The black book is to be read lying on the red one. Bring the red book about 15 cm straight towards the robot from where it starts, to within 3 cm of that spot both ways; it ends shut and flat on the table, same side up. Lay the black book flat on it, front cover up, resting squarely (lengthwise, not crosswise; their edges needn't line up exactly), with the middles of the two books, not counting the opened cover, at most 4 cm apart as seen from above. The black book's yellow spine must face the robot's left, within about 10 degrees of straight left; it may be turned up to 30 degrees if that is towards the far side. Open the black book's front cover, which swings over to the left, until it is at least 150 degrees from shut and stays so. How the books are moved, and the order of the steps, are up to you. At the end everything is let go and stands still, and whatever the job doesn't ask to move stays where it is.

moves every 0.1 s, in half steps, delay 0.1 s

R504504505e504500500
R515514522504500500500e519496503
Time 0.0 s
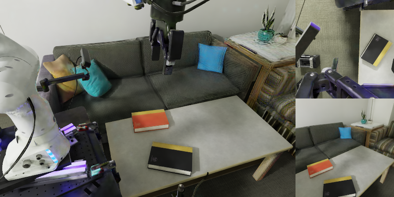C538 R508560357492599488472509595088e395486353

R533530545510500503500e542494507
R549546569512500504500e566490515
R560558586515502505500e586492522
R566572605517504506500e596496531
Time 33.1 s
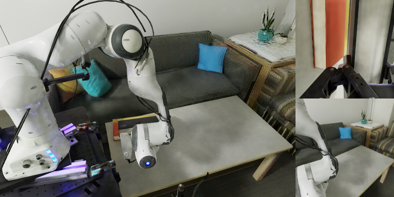C538 R484702439482541590490409539048e475561408

R471506540498498501490
R469506540
R458508556
R468508539
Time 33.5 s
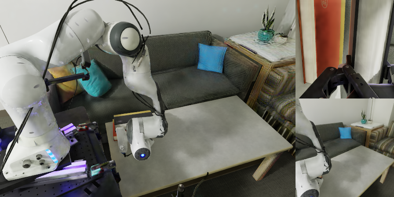C538 R477703449480540589490409539048e471560412

R482526520
R495544509500500500490
R494550507
R491542506
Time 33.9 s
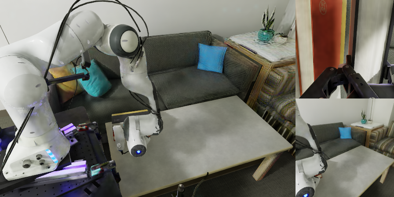C538 R473708454480541589489409539048e469563415

R504530494499502503490
R510532487499504507490
R504542488499502507535
R499544492497502503535
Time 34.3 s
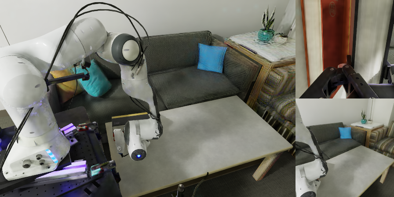C538 R473714453479539590492408538049e470570414

R499554498494500500535
R498552505496500500527
R496556501496500500518
R499556496492500501509
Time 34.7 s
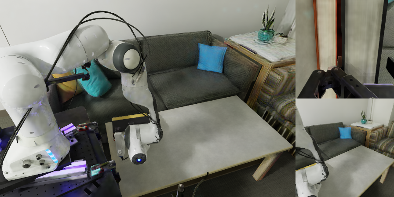C538 R473721454479539589492408539079e470577413

R501536480487500499500
R503518471484500498500
R504496455479502496500
R503488449476502494500
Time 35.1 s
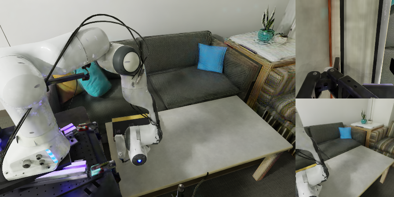C538 R474725451480545587492411544083e470578413

R498486447471504492487e495436515
R498488451468504491487e486434519
R494498468479502496490
R492506486491500499500
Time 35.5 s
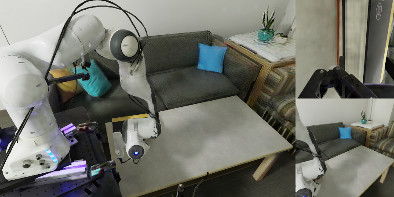C538 R475720442485559579489420558070e469566416

R496518491
R497518488
R501514491
R499514492
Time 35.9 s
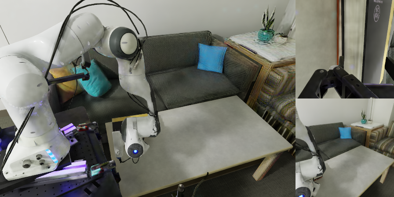C538 R474720442484560578489420559070e468565417

R498512494
R499508498
hold
hold
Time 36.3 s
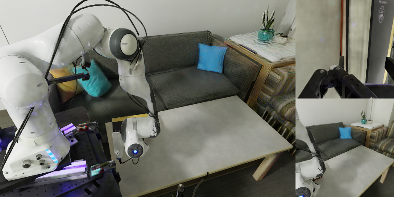C538 R474722441484561577489421560070e468566417

hold
hold
R504506500490498497470
R512512502483494496470
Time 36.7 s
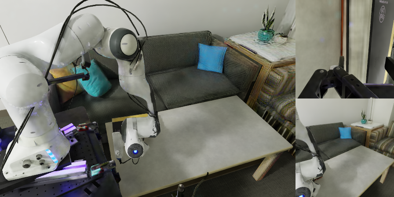C538 R474722441485562577488422561069e467566417

R506502521488494496471
R498490533497498499481
R491484532501502502491
R493480531
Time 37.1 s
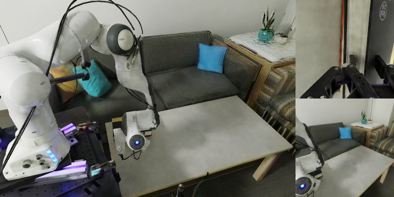C538 R475723445484567572485426566038e464563421

R494474528
R496472521
R500472504
R500468500
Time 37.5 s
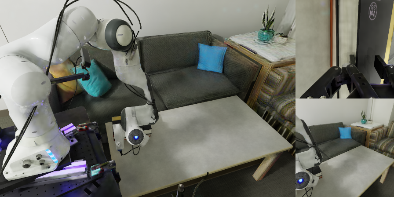C538 R474719449484567572486426566038e462559422

R497456514
R492444529
R489424543499498498500
R487410544
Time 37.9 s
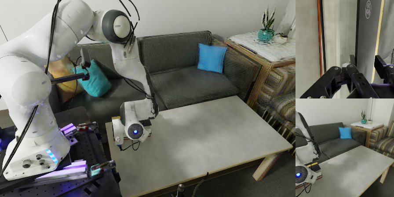C538 R474710453484567572486426566038e460550422

R487408548496500500500
R487416553
R483432565494500500500
R482442574
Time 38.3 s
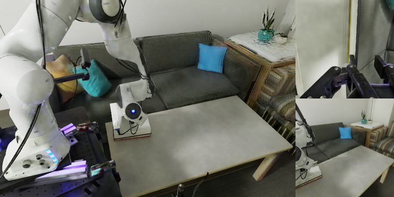C538 R471693464484569571485427567038e452534422

R482458574495500498500
R484472569
R489484554496500500500
R489490558
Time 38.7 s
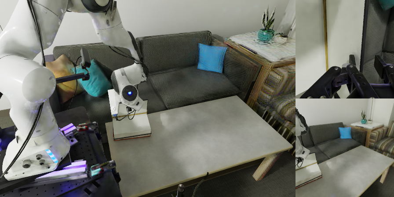C538 R467685478485571569485430569038e444528423

R489494565497500499500
R487500565
R488512563495500498500
R490520562
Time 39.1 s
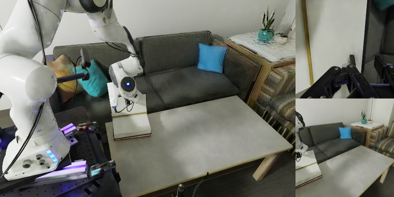C538 R464684491485572567484431571038e440529426

R492520561
R491528558497500499500
R492536555496502500500
R494538554
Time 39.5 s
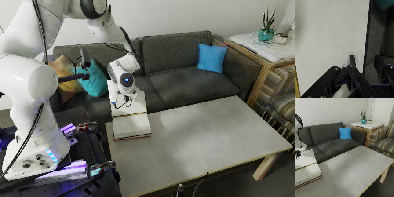C538 R462688503485574566484432572038e437536431

R494546550497500499500
R497548542497500499500
R498548538
R499528524497500499500
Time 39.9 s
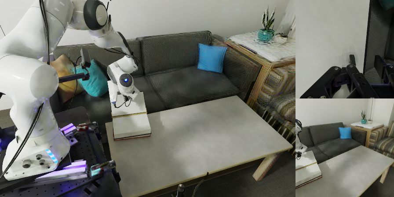C538 R460698513486575565484434573038e435546435

R502522516
R503522514497500499500
R501530513
R498528512
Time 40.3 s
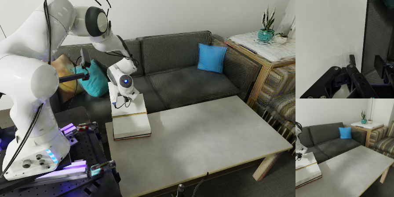C538 R459703516486576564484435574038e435553437

R502516510
R505512507
R502514506
R502514506497498499500
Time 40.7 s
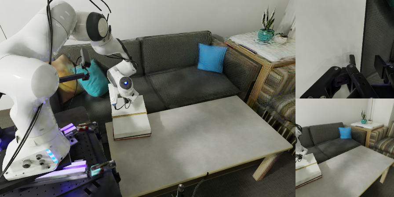C538 R459707518486576563484435574038e434558438

R501512508
R502510506
R503504503
R504502500
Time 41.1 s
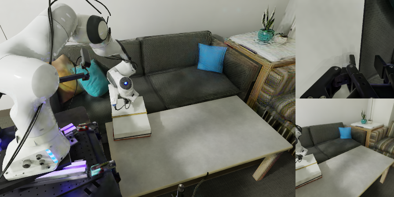C538 R458709519486577562483436575038e433560438

R505498502
R504498500
hold
hold
hold
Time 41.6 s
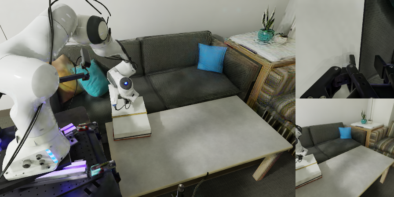C538 R458709519486577562483436575038e434560438

R523462487500500500516
R543424472500500500516
R558396462500500500529
R551400460501500502520
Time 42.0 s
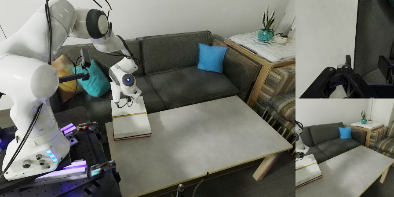C538 R465700516487577562483436575052e436553436

R522452474501500502516
R501488491501498502510
R491510499
R496506501
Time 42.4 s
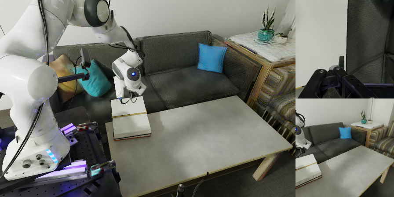C538 R470690512486577563484436575071e439542433

hold
hold
hold
hold
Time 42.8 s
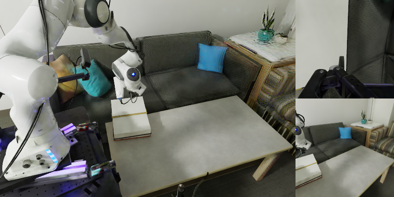C538 R470691512486577563483436575071e438543433

hold
hold
hold
hold
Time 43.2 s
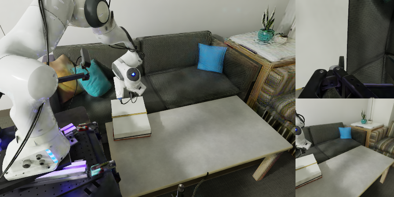C538 R470691512486577563483436575071e438543433

hold
hold
hold
hold
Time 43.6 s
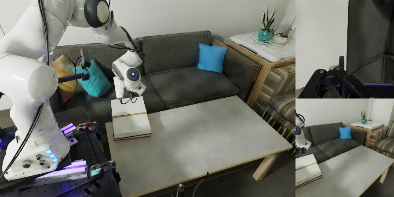C538 R469691512486577563483436575071e438542433

hold
hold
hold
hold
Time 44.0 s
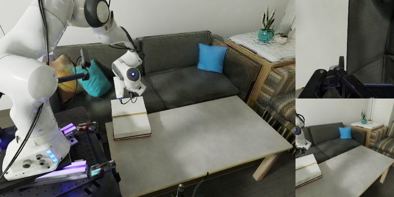C538 R470691512486577563483436575071e438542433

done
